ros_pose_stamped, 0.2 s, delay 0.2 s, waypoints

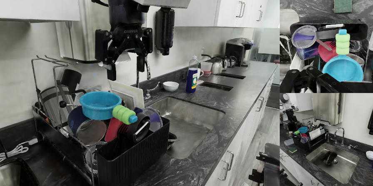R 533 258 336, 6 -5 -100, 15 99 -4, 88. Camera 282 569 440, 53 -77 -35, -82 -57 0
pose: {position: {x: 0.5326, y: 0.2583, z: 0.3361}, orientation: {x: 0.075, y: 0.996, z: -0.023, w: 0.030}}
gripper: {position: 0.0875}

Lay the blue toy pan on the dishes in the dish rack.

pose: {position: {x: 0.5329, y: 0.2635, z: 0.3394}, orientation: {x: 0.064, y: 0.998, z: -0.016, w: 0.018}}
gripper: {position: 0.0873}
